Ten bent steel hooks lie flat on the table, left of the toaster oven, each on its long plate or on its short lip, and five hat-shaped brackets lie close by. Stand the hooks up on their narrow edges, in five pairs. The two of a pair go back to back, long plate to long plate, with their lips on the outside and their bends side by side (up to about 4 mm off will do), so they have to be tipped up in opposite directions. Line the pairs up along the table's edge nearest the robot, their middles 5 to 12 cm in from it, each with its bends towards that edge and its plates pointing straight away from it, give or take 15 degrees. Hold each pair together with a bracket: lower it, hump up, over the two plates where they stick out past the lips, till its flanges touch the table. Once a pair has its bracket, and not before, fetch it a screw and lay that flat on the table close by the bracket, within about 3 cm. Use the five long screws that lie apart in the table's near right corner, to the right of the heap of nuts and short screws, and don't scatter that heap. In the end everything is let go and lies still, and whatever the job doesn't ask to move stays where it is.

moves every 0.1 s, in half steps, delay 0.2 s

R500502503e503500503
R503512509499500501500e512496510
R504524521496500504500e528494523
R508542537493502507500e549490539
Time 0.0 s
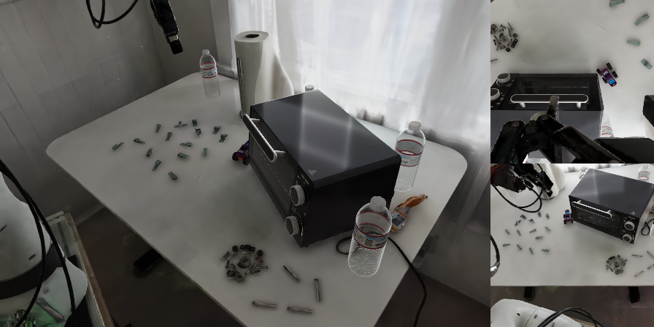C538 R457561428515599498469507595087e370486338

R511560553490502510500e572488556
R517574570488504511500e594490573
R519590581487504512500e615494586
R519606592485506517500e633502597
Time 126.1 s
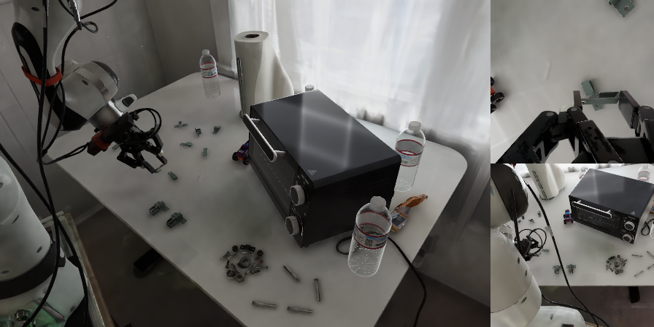C538 R423647438554583486416551480044e408497380

R471500489452474502490
R469504491450476503490
R468506492450478506490
R465510492449478507490
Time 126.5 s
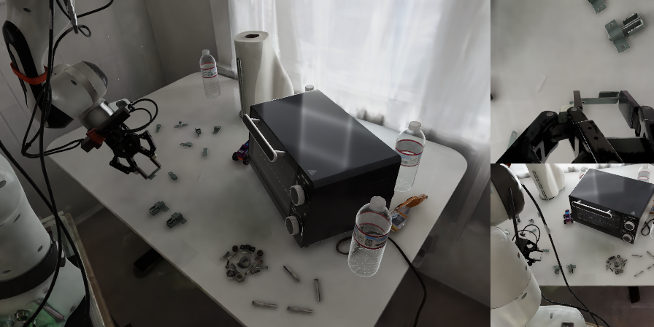C538 R420647432557578475421545459044e407498383

R465510492450480509490
R466512491449480510490
R465514489449482510490
R466522488450484511490
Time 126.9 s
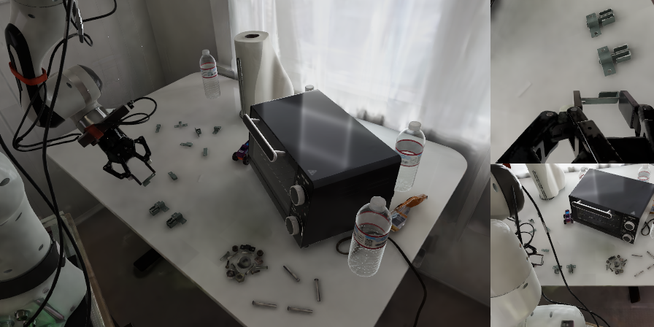C538 R417647426560570462426530440044e408503389

R468530489453486512490
R472528499463490510490
R479532507474496508490
R486532511484498507490
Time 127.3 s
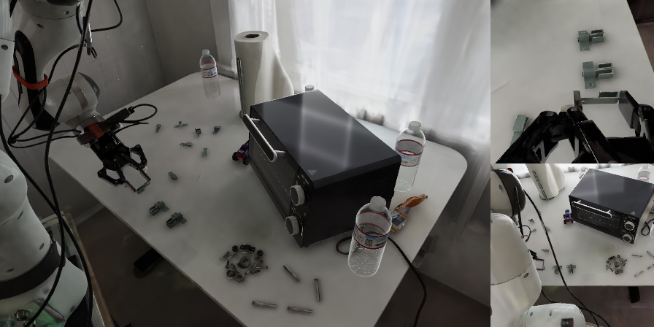C538 R414649420562562451432511427044e410509395

R491530514489500505490
R494526514491500503490
R497522520
R497520523
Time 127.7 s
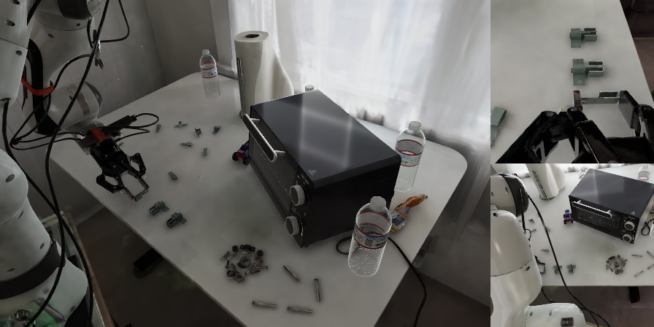C538 R413653418561558446433501425044e412514400

R498518524
R499518525
R501516527
R501516530
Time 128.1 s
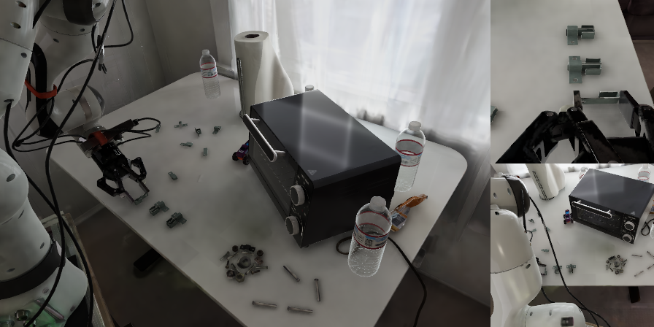C538 R412656416560557445433499426044e413517401

R501512530
R501510530
R501508530
R501508530
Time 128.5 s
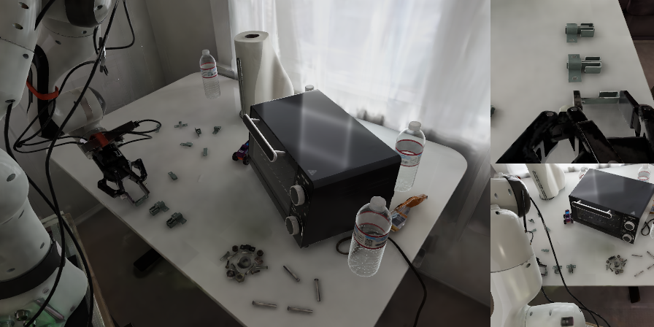C538 R412657416560557444433498426044e413518402

R499508525
R498506516
R498504507
hold
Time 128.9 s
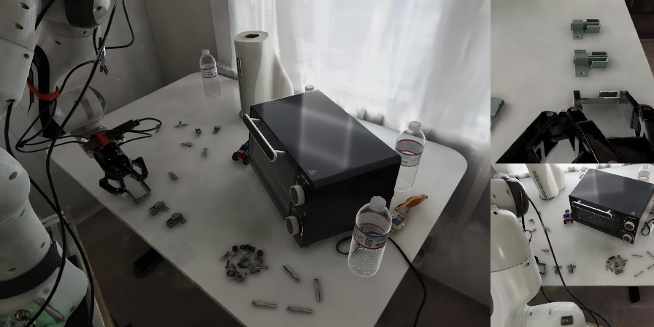C538 R413657419561558445433500425044e412518403

hold
hold
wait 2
R501498499500500500516
R501498499500500500516
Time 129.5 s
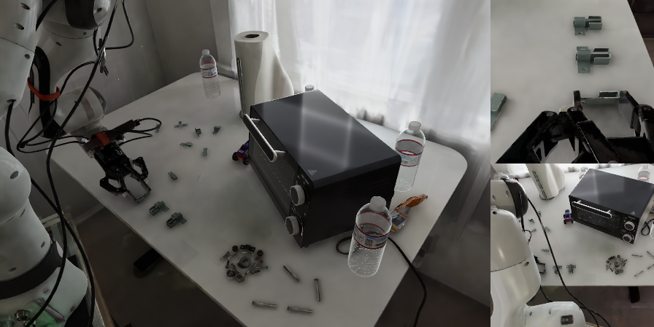C538 R412658420561558446434500425044e412519404

R501498499500500500516
R501498499500500500511
hold
hold
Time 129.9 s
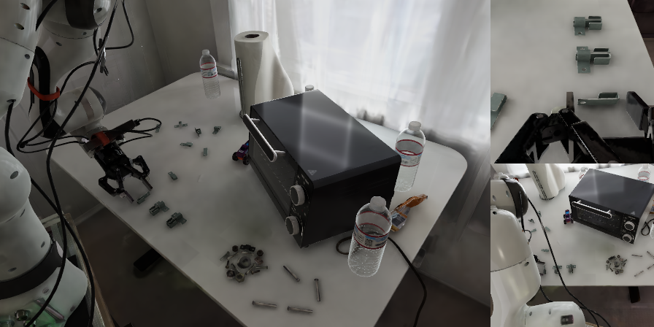C538 R412658420561558446434500425060e412519404

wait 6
R499496499
R496494501
R491486505
R487476510
R483464517501500504500
R480454522500500508500
R484452524495498521500
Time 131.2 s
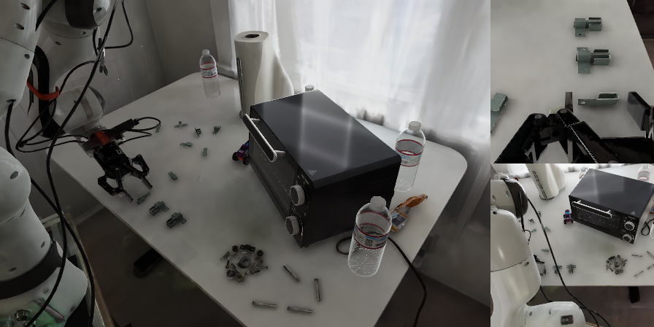C538 R412657421562557446434500425060e412518403

R492454524491494531500
R502466520490490542500
R510478516490490548500
R512488513493488554500
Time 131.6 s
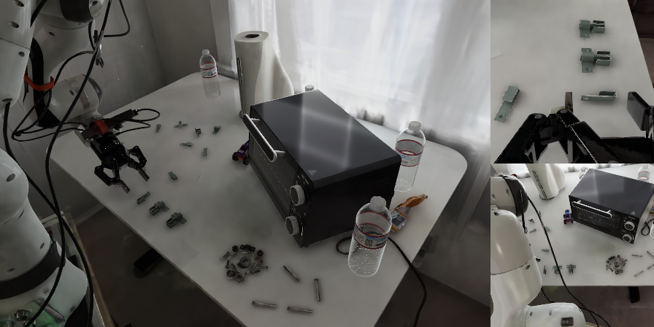C538 R411650425558562447438491422060e413514399

R511494509493486556500
R510494507494484558500
R508494509496482556500
R505494511499480557500
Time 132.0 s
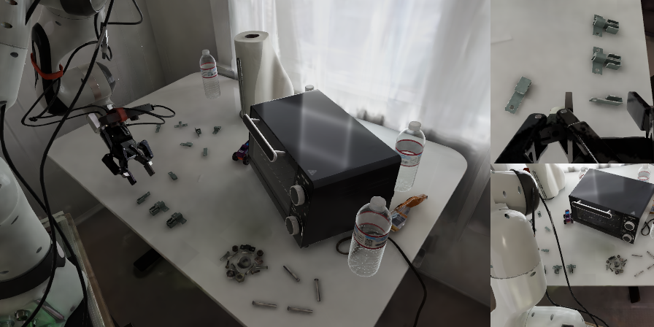C538 R414649428546571447446475420060e418511393

R504494513500480555500
R504494516503480555500
R504494516503478555500
R505494517504478554500
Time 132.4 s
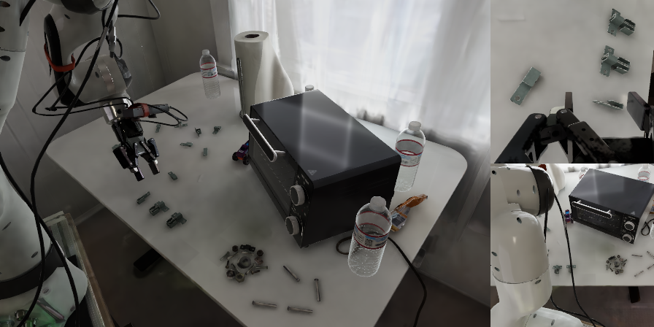C538 R418648429532579448463460416060e424508386

R505496517506478555500
R505496520507478554500
R505498523508478555500
R502500526511478555500
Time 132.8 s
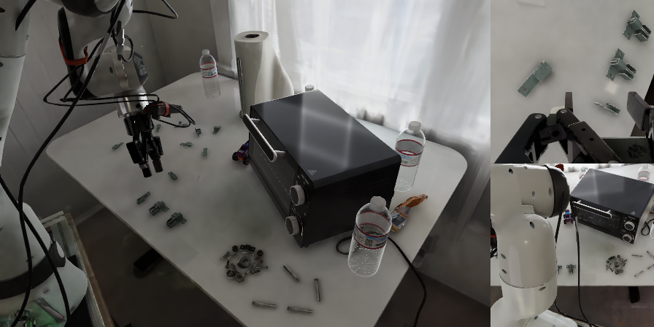C538 R422648431515586451487453413060e431507379

R501504530511478555500
R501506535513478557500
R500508538514478558500
R499508542517478558500
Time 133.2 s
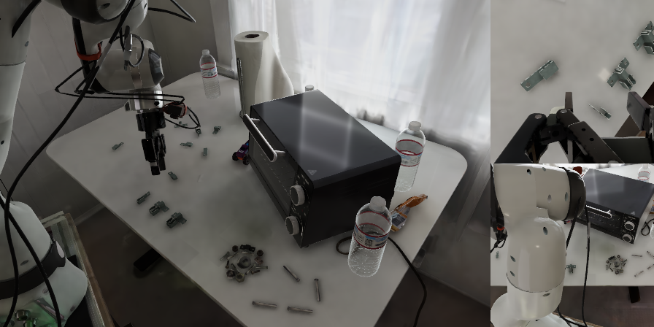C538 R425647431502588453507453412060e436508373

R500508541517480558500
R500508541520480559500
R500508541520480559500
R502506540521480557500
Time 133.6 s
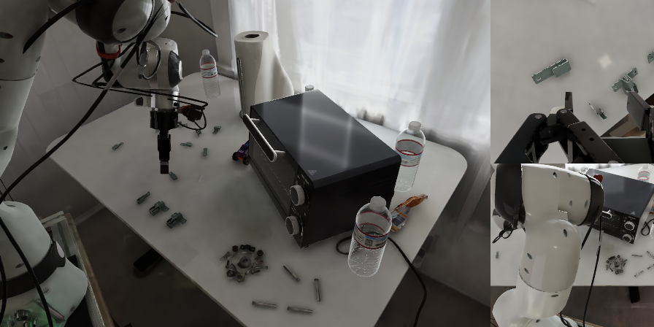C538 R428647433486590458529463412060e443512369

R503504538520478556500
R503510538521478557500
R503516538523480556500e569598476
R499524537519486549500
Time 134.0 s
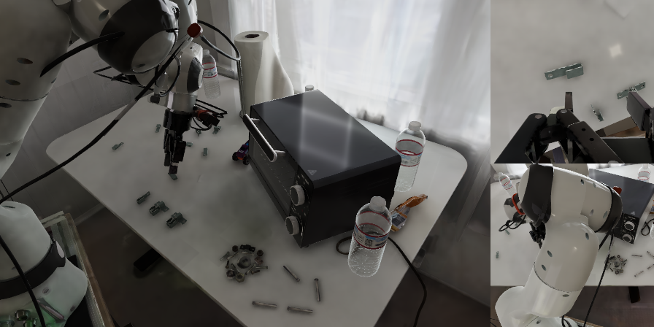C538 R431649436468587463548481414060e452521363

R493528534515490539500
R488524528511496529500
R487518524507498519500
R490514518503498511500
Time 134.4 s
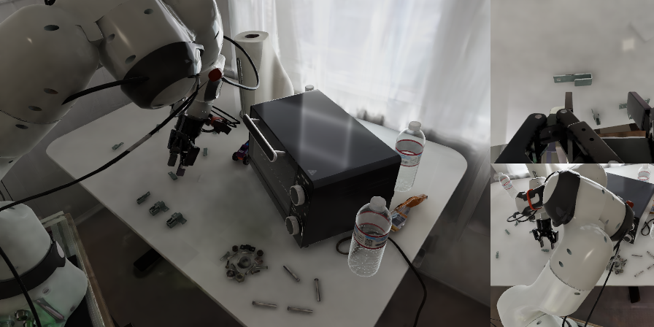C538 R433652438457584466556495417060e458529361

R494514514501498507500
R498518513
R500520511
R500524511
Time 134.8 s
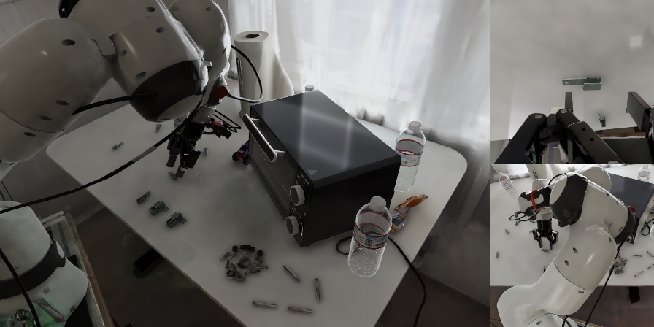C538 R432653439453582468556500417060e460534361

R500526511
R498522513
R500518514
R501514516
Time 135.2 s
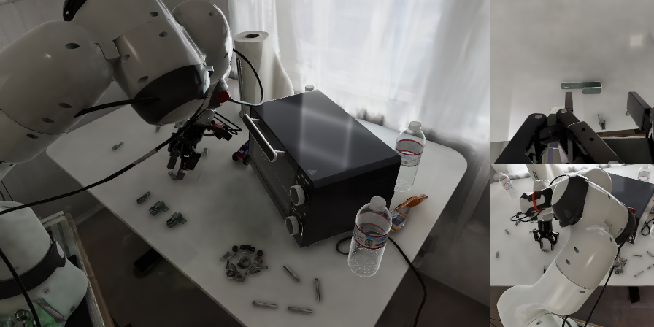C538 R432655439453582467556500417060e461535361

R501512516
R501512516
R500512514
R498510513
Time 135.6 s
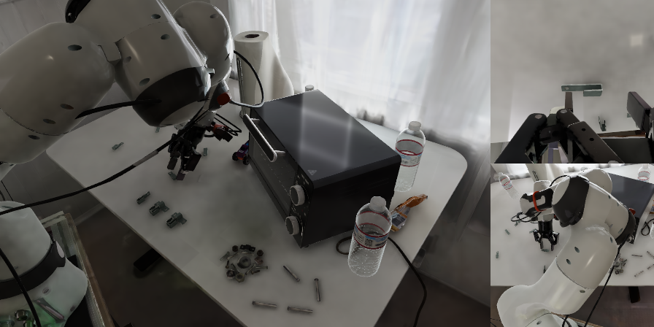C538 R432656439452582467556500417060e461535361

R498508510
R498504507
hold
hold
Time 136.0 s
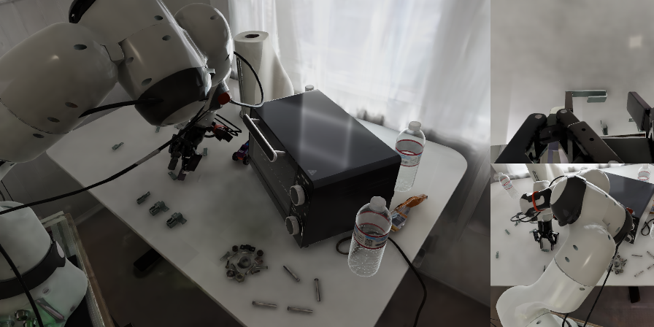C538 R432657441453582467557500418060e461536363

R499496499
R497496497
R497496497
R497496497
R497496497
R499498499
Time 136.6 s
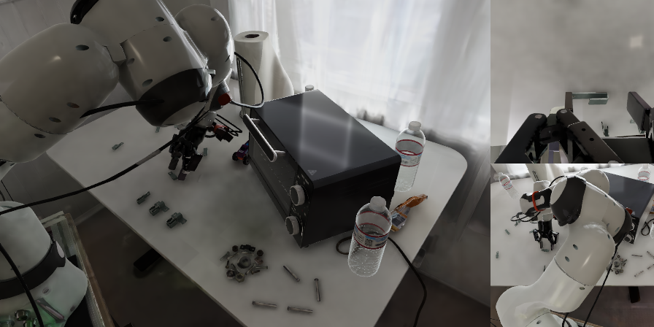C538 R432657441452582467557500418060e461537363

R500498497
hold
R500498497500500500460
R500498497500500500460
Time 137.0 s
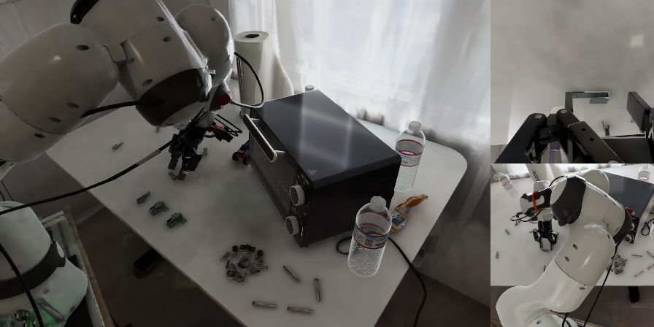C538 R432657441452581467557500418060e461537363

R500498497500500500460
R500498497500500500460
R500498497500500500460
R499498499500500500470
